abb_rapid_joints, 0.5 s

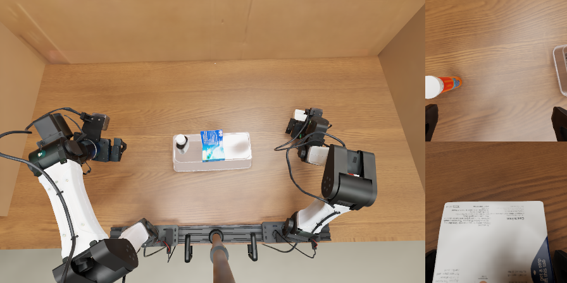R joints -14 110 39 30 0 0, 422 -362 26, 75 -19 -63, -25 -97 0, 94. L joints 30 77 74 -65 18 35, 285 348 222, 44 -11 -89, -18 -98 3, 95. Camera 52 27 912, 32 -1 -95, -3 -100 0
T_ROB_R: MoveAbsJ [-14.3,110.2,39.5,29.9,0.0,-0.1], vmax, fine, tool0;
T_ROB_R: g_MoveTo 94.4;
T_ROB_L: MoveAbsJ [29.6,77.5,73.7,-65.4,18.4,35.5], vmax, fine, tool0;
T_ROB_L: g_MoveTo 94.7;

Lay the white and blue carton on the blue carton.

T_ROB_R: MoveAbsJ [-14.1,111.2,39.4,30.5,0.0,-0.4], vmax, fine, tool0;
T_ROB_R: g_MoveTo 95.0;
T_ROB_L: MoveAbsJ [46.6,93.7,81.8,-70.0,33.3,72.1], vmax, fine, tool0;
